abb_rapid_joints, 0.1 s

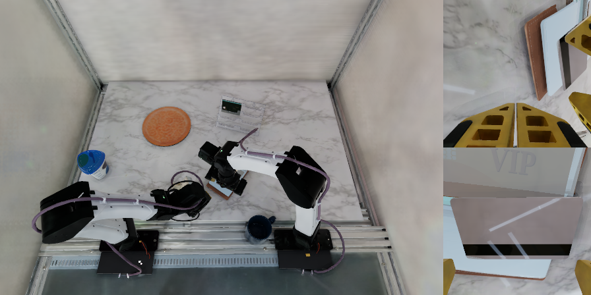R joints 55 108 72 -54 0 81, 198 -34 33, 0 0 -100, -47 -88 0, 92. L joints -66 74 24 -1 -11 -100, 142 35 36, 40 -50 -77, 46 -62 64, 0. Camera -173 -10 954, 51 -1 -86, -1 -100 1
T_ROB_R: MoveAbsJ [54.8,107.6,72.2,-54.0,-0.2,81.3], vmax, fine, tool0;
T_ROB_R: g_MoveTo 92.2;
T_ROB_L: MoveAbsJ [-66.5,74.2,24.5,-1.3,-10.8,-100.2], vmax, fine, tool0;
T_ROB_L: g_MoveTo 0.0;

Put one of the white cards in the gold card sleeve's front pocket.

T_ROB_R: MoveAbsJ [54.8,108.2,72.5,-54.5,-0.2,81.3], vmax, fine, tool0;
T_ROB_R: g_MoveTo 93.0;
